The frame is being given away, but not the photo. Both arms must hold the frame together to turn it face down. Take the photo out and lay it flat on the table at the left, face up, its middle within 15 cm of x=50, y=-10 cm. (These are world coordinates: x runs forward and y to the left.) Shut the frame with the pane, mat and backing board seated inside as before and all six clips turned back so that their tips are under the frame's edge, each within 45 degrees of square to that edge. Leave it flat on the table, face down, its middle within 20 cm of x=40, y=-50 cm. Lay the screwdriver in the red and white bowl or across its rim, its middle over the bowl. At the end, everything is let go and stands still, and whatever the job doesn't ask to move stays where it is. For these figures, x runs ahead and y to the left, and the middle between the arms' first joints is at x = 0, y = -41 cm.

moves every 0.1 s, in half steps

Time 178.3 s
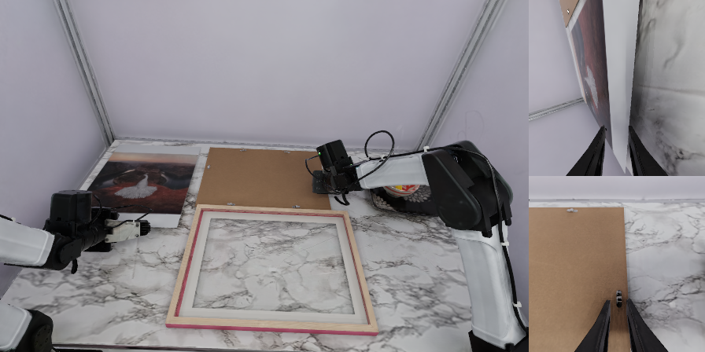C541 R553657423501571570600500499021 L409654377500560580500580440030

L509490431484490490500
L514466446482480477500
L521450470481470467500
L521444488482462462500
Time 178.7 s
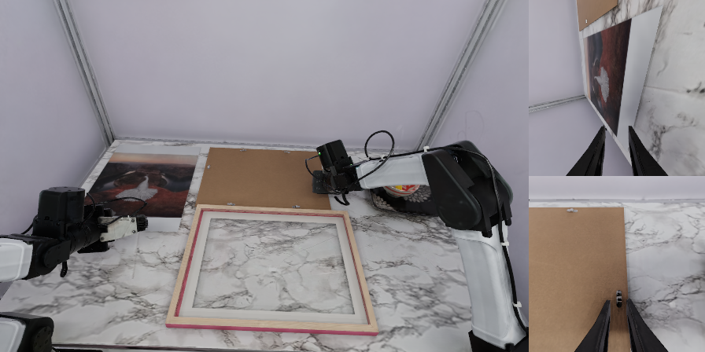C541 R553657423501571570600500499021 L413643372503559580513580441030

L526472512478458460500
L532498529476456460500
L535518548479458461500
L536520560484458463500
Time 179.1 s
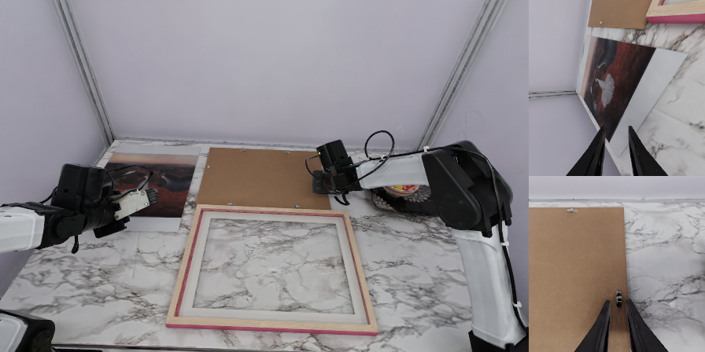C541 R553657423501571570600500499021 L419641378502566575538569438030

L530512557492464470500
L533504564497464470500
L537498571501464470500
L533496568503468474500
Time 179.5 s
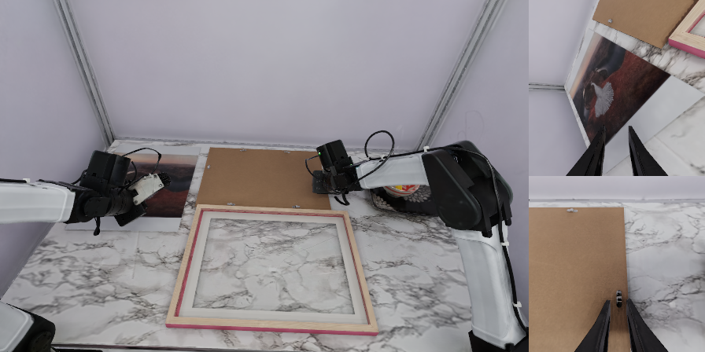C541 R553657423501571570600500499021 L425643388501570572556559442030

L538496573502468472500
L539496575502466472500
L536496569501470475500
L540502567500468473500
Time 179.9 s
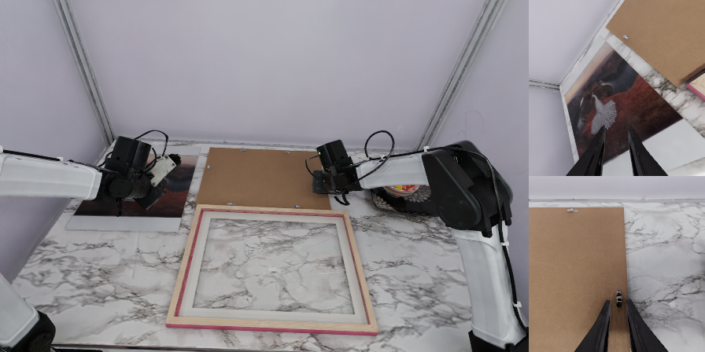C541 R553657423501571570600500499021 L432641400501569573571550451030

L538508564498468472500
L534510559497470475500
L537512562495470476500
L536514560494468474500
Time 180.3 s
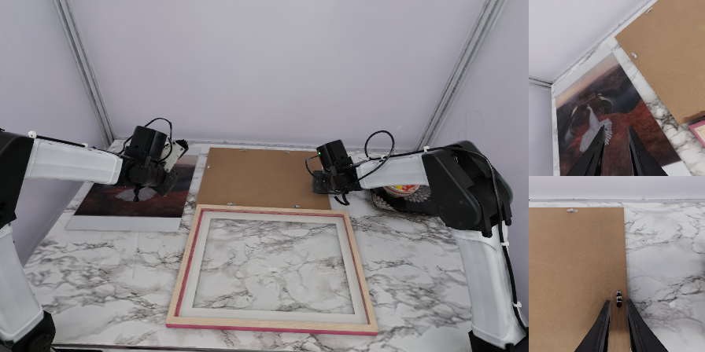C541 R553657423501571570600500499021 L438641411502568573584539462030

L535514554493470477500
L537516558493470477495
L537518558492468475495
L533518553492472479500
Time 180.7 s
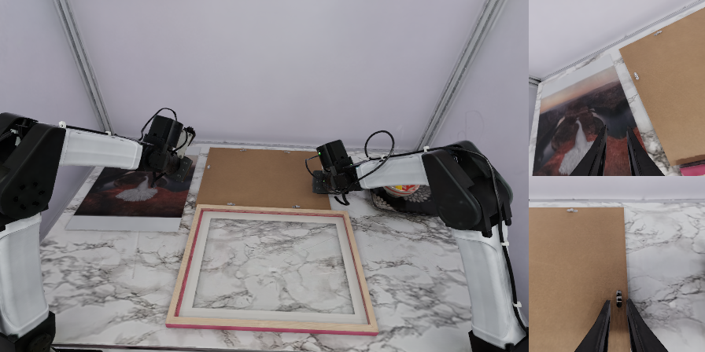C541 R553657423501571570600500499021 L444641422502569573593526473026

L535520554491470478500
L537522553490468476500
L535520549491472478500
L537526553491472478500
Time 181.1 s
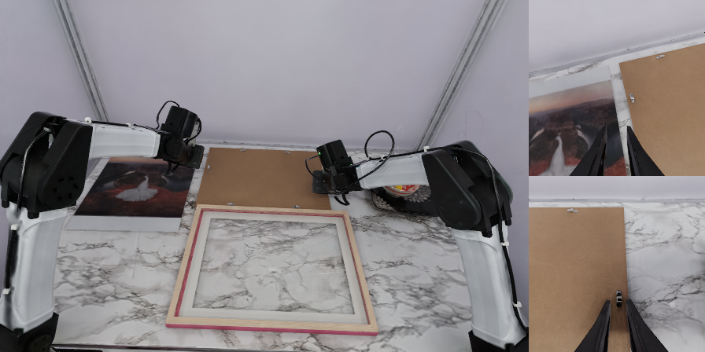C541 R553657423501571570600500499021 L451641433503569572598512485026

L536532551489472478500
L535532548491474482500
L532548533492480488500
L527558518493488495500
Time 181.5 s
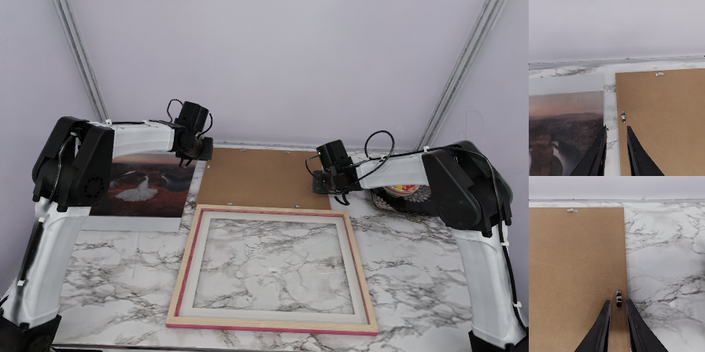C541 R553657423501571570600500499021 L456644442504569572600500495026

L522560514496492500500
L518554514499494503500
L516542514
L515528517504496503500
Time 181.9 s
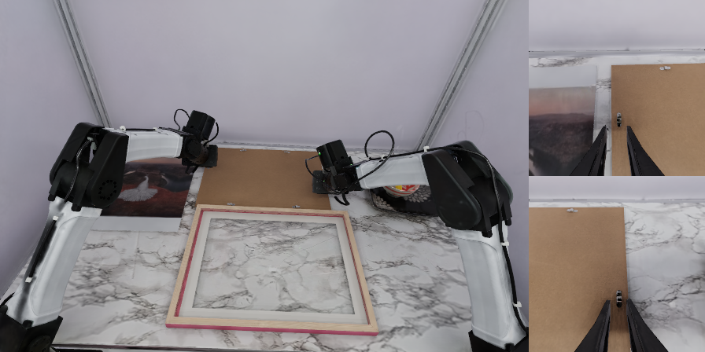C541 R553657423501571570600500499021 L459652443503572570600499497026

L516516519505496502500
L512510514505496502500
L509514509504496505500
L505518506503498505500
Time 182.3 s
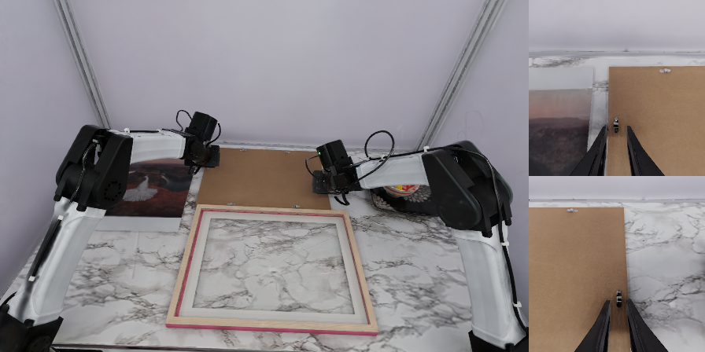C541 R553657423501571570600500499021 L460653444503571570600498498026

L505524506503498505500
L504524505501498506500
L504518505503498505500
L504512505503498505500
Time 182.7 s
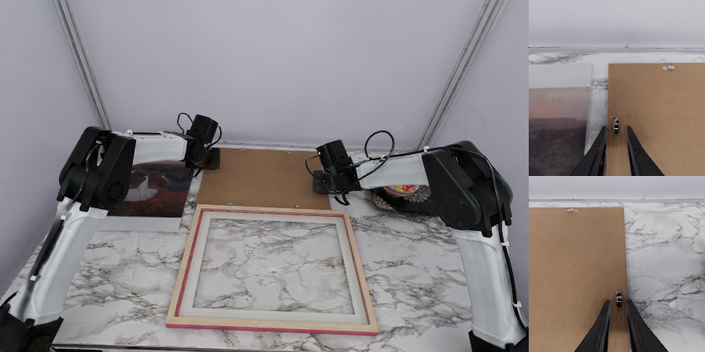C541 R553657423501571570600500499022 L460656445503572569600498498026

L504506505503498505500
L504506505503498505500
L504508505503498505500
L503510501503498505500
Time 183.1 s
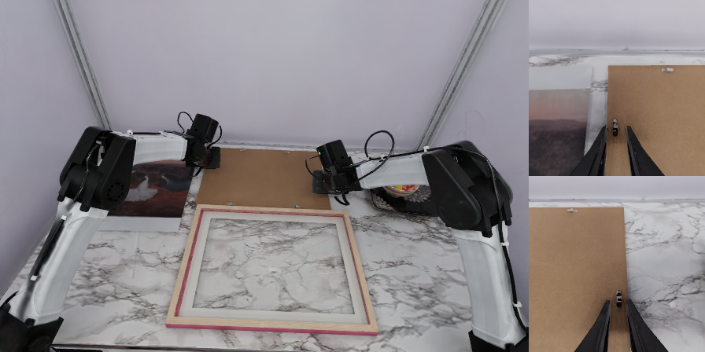C541 R553657423501571570600500499022 L460656445502571570600498498026

L504512498
L502508499
hold
hold
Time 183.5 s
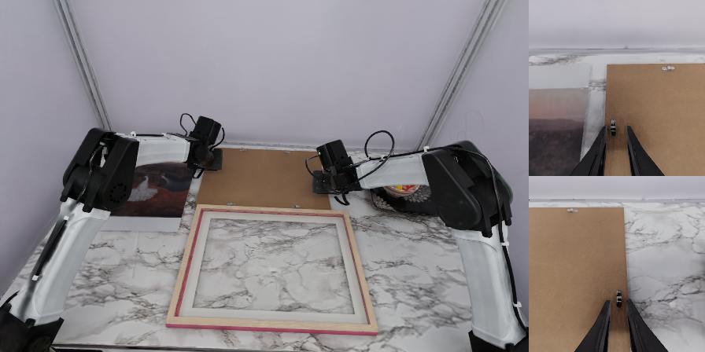C541 R553657423501571570600500499022 L461656445501571571600500499026

L496502502
L497504499
L497504499
L499504498
hold
L499504498
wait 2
R504504505 L493508499
R508510507 L487512502496500502500
R509512509 L484516503
R512514510497500499500 L483518502
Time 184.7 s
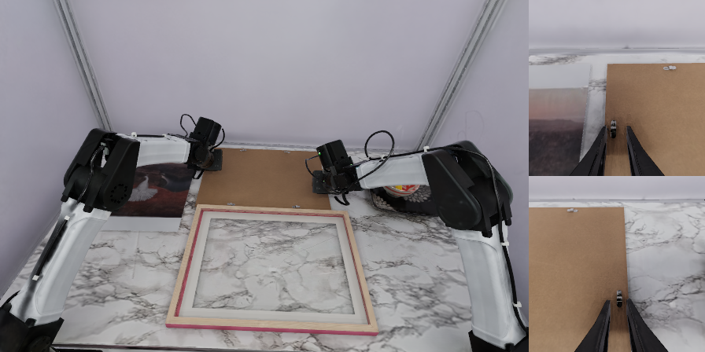C541 R553657423501571570600500499022 L461658445501571571600500499026

R509518509 L484516503
R507520510 L484510503
R509524509 L487510504
R509526509 L487514502496500502500
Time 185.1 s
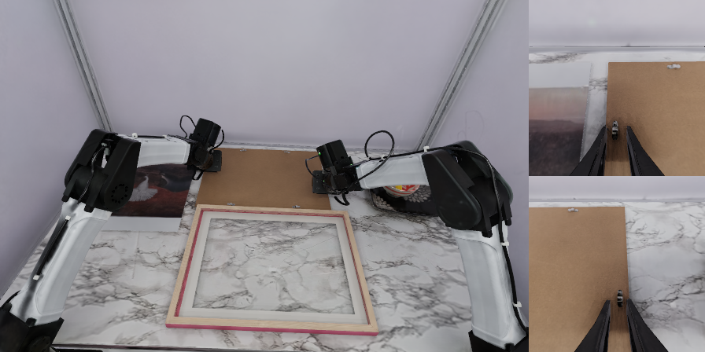C541 R553657423500571570600501499022 L460659445500571571600500499026

R507528510496500497500 L489518501
R507532510 L489518501
R507532510 L489510501
R507530510 L490502503
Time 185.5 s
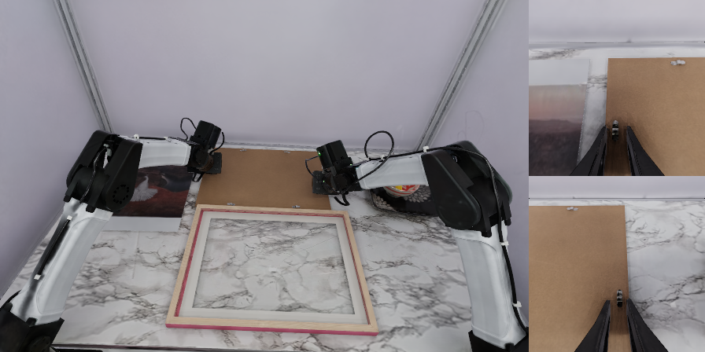C541 R553657423500571570600500499022 L460661445500572570600501500026

R507528510 L490502503
R507526510 L490504503
R507526510 L490504503
R505522511 L490502503
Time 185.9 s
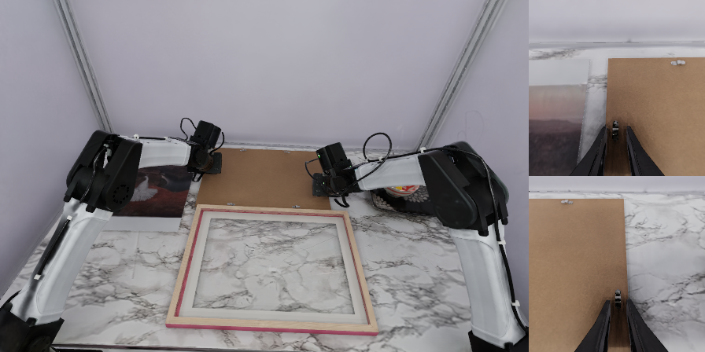C541 R553660423501573569600500499022 L460661445500572570600501500026

R503508510 L492504502
R500502504 L494504501
L497502499
hold
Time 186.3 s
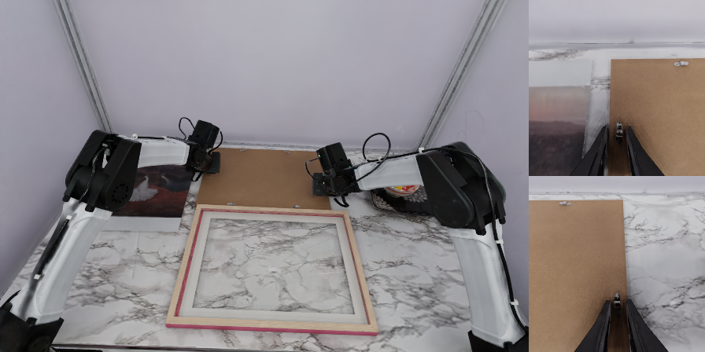C541 R554660424501572569600500499022 L459661446500571570600501500026

L501504497
hold
L501502497
hold
L501502497
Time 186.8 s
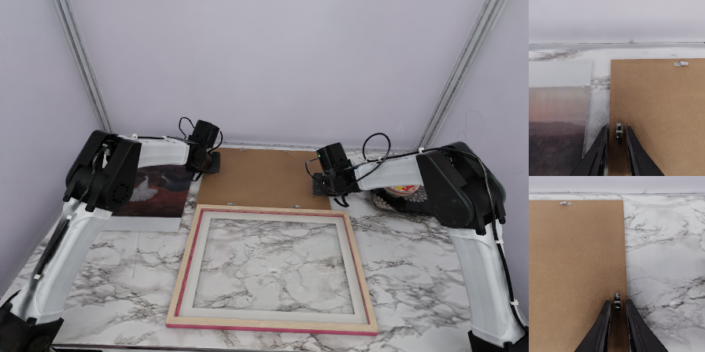C541 R554660424501572569600500499022 L459661446500572570600501500026

L501502497
L501502497
hold
R502502499497500499479 L501502497497502499473
R502502499499500498479 L501502497498502501473
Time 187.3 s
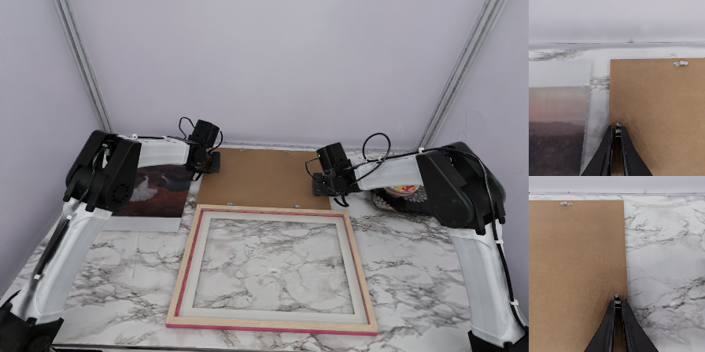C541 R553660425501572569600500499009 L459661446500572570600501499010

R502504499499502498490 L499502498498500501487
R503504496499502498494 L496502497498500501493
R505502497499502498494 L496502497498500501493
R505502497499502498494 L496502497498500501493
R505502497 L496502497
R504504498 L496502497
R505502497 L496502497
R505502497 L496502497
R505502497 L496502497
R504502498 L497502499
R504502498 L497502499
R504502498
R504502498 L497502499
R504502498
R504502498
R504502498
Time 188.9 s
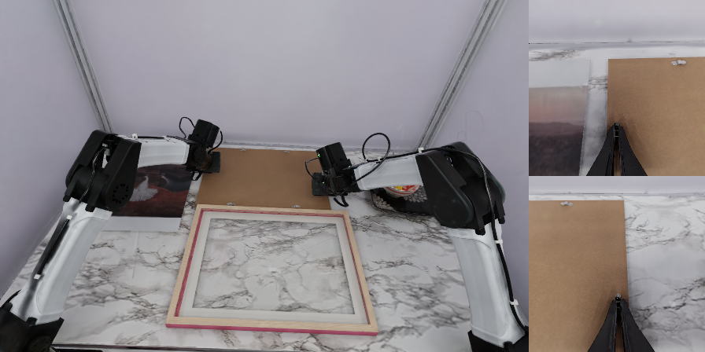C541 R553660425500572570600500499007 L459661446501572569600500498007

R504502498
R504496498 L498494501
R503488501 L498488501
R503482501 L497484504
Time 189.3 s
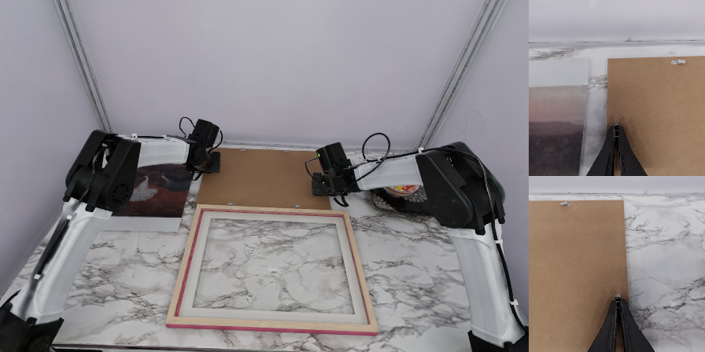C541 R553660425501572569600500499007 L459661445501573568600500498007

R501476502 L497478504
R501454502 L498456505
R501434502 L497436508
R501416502 L497416508507498501494
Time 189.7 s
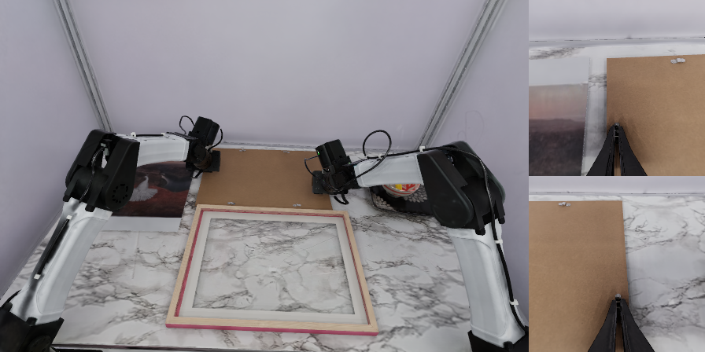C541 R554659425502574568600499498007 L459659445501575566600501497007

R501400502 L496400511509496500494
R501406502 L498408514511496499493
R498414505508500503494 L495410518515496499493
R498422510511500504494 L494418521518494500493
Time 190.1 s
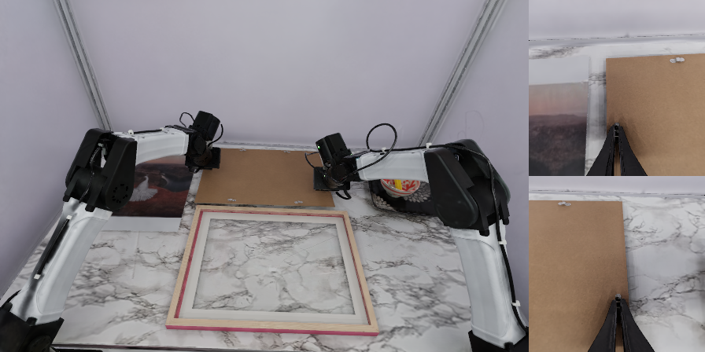C541 R554656423503576564600498499007 L460657443502578562600501496007

R497428513513500503494 L495424522520494499493
R496428515513500505494 L494422525521494498493
R497428517515500504494 L494420528524494499493
R498430519515500504494 L494420528524494499493
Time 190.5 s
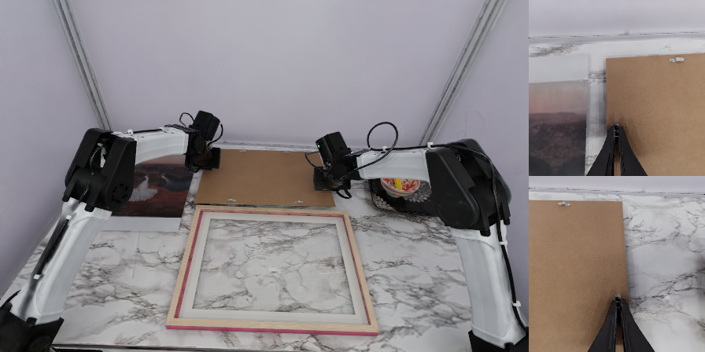C541 R554654423503577564600497499007 L460656443502579562600500496007

R497436517515500504494 L495426527522494500493
R496456515512500505494 L494446525518494500493
R497482508507502505494 L494474521513496500493
R497504504 L496498515507496501493
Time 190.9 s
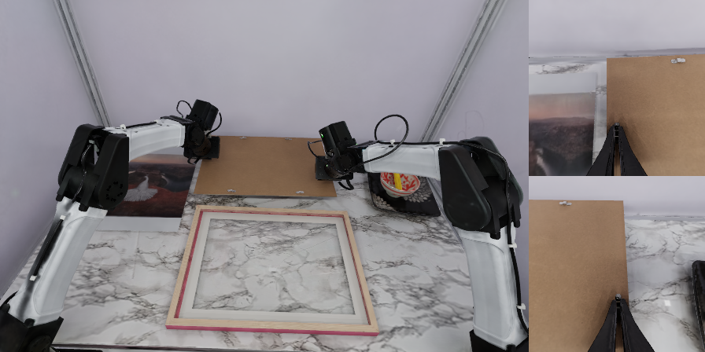C541 R554645425502572569600497499007 L460647445502574568600500497007

R496514502 L495508509
R497516499 L495510504
R497516499 L495512504
R498518496 L496514502
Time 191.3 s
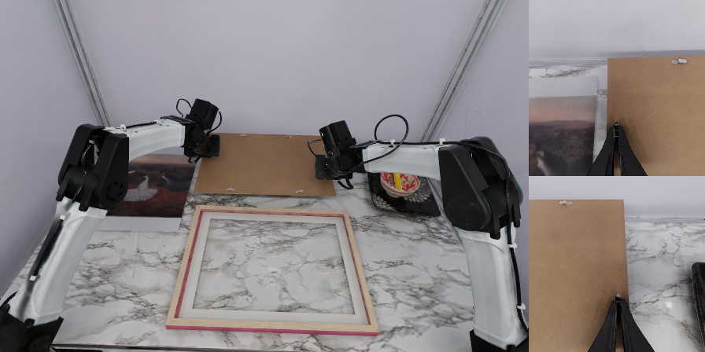C541 R554644426502571570600498499007 L460645446501572570600500498007

R500518496 L497516499
R500518496 L498518496
R500518496 L498518496
R500518496 L498516496
R500518496 L498516496
R500516496 L498516496
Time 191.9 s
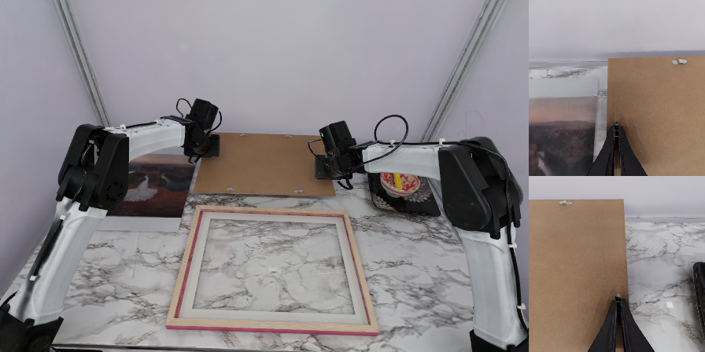C541 R553645426502571570600499499007 L460645447501572570600500498007

R500516496 L498516496
R501514497 L498514496
R501510497 L498512496
R501506497 L498508496
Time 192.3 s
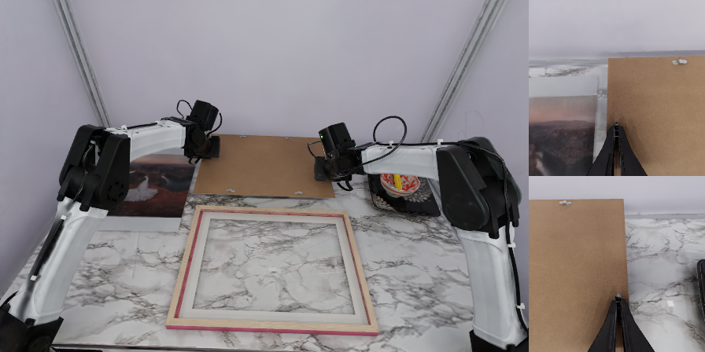C541 R553646425501572570600500498007 L459647446501572569600501498007

L499504498
L499504498
hold
R499490471 L503492470
R495480445499498498494 L508482443500502500493
R495478445 L508480443
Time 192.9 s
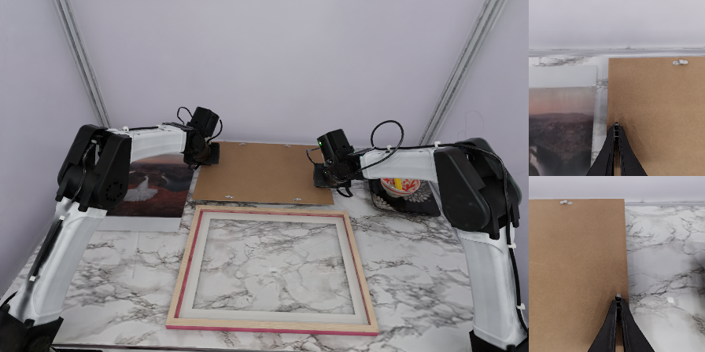C541 R553652420501575566600500499007 L459653441500576565600501499007

R501454439506498499494 L513450436506502499493
R507436441515500499494 L517426438515502499493
R509442431517500498494 L518430429517502498493
R507450428517502498494 L520436423517502498493
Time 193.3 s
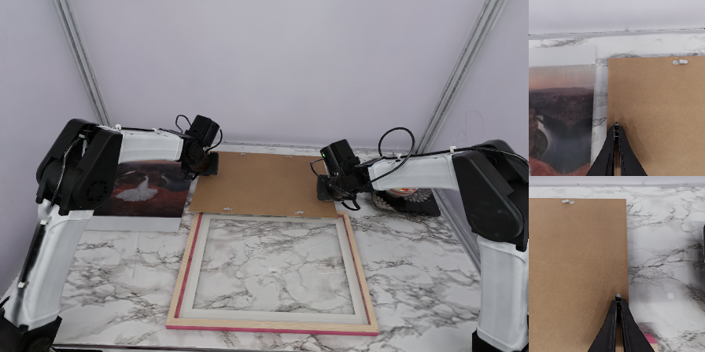C541 R553651407499576564600501500007 L460652429500577564600502498007

R506456430520502499494 L519442426519502497493
R507464428517504498494 L518450422517500498493
R510466424517504498494 L520452419517500498493
R508464425518504500494 L520450419517500498493
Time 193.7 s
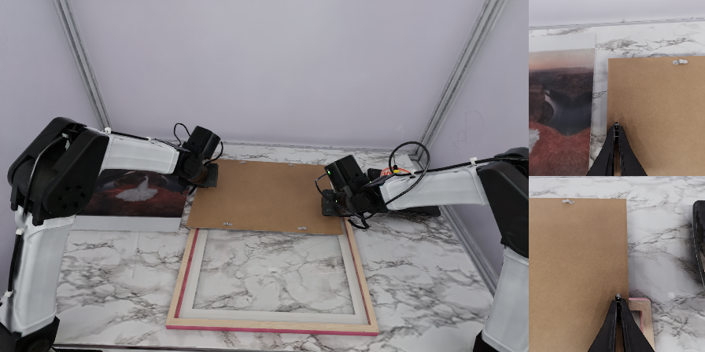C541 R554651394499575566600502500007 L461651416499575566600503497007

R510468424518504500494 L519452420517500498493
R507470423518504500494 L517456416517500498493
R507474423515504499494 L517460416514500497493
R507476423515504499494 L516462414514500497493
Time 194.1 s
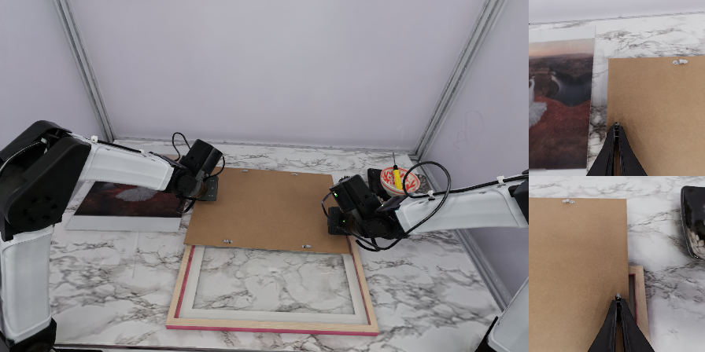C541 R555651380498573568600503500007 L462649403499573568600504497007

R506480421513504500494 L515468412513500498493
R507486419513504500494 L514472411513500498493
R504490427513504500494 L513478418513500498493
R504498427511504499494 L510488417510500497493
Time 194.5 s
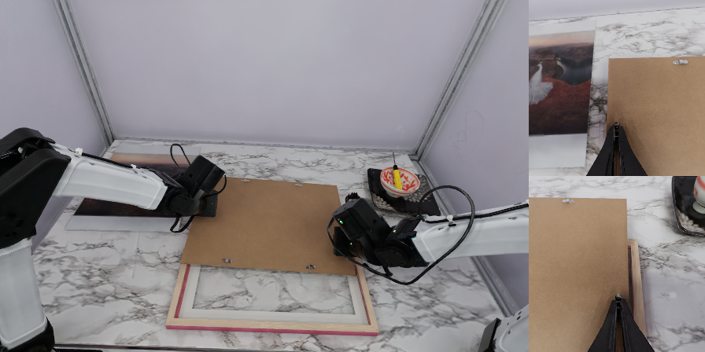C541 R556652366498571570600503499007 L463649390499571570600505497007

R501504426511504499494 L510496415510500497493
R501502444509504500494 L509496431507500496493
R503506443508504498494 L507500432507500496493
R501508444508502498494 L509504431505500497493
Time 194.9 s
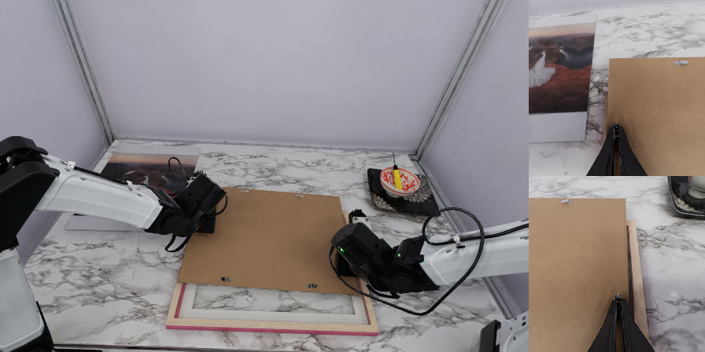C541 R556655356499570572600504498007 L463651380498570572600506498007

R501508439505502497494 L506506426505502496493
R504506440 L505506428
R505498451505502497494 L505498437
R507498454 L508494443
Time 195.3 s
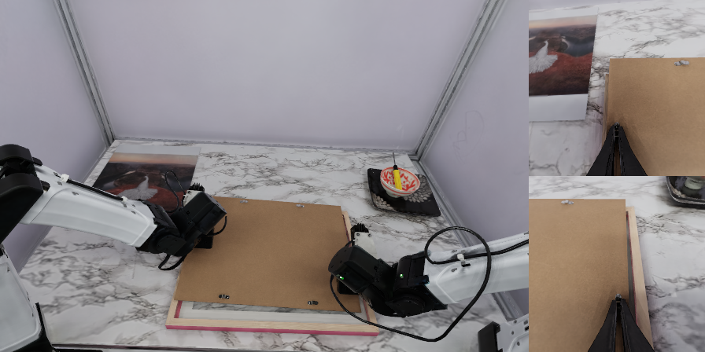C541 R556656348499568573600503498007 L463653372498568573600505499007

R505500464 L507494454
R507502470 L507496461
R511502472 L510498462
R508502476 L509500464
